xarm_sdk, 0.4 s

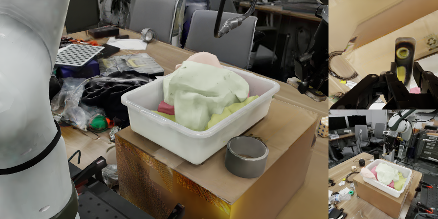R 600 -154 404, 11 23 -97, -89 46 0, 26. Camera -128 -355 727, 65 58 -49, 66 -75 0
arm.set_servo_cartesian([599.9, -154.3, 403.6, 179.8, 14.7, -117.5])
arm.set_gripper_position(260)

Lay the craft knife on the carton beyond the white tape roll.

arm.set_servo_cartesian([613.7, -131.8, 320.6, 179.9, 14.9, -117.3])
arm.set_gripper_position(3)
